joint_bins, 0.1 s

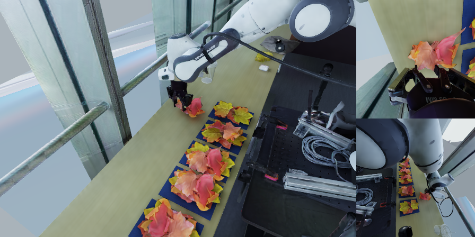R joints -9 63 8 -70 -8 132 -78, 728 -50 31, -5 1 -100, -98 21 5, 55. Camera 345 637 682, 37 -64 -68, -87 -50 0

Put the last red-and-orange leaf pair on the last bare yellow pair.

127 119 128 120 128 128 128 107
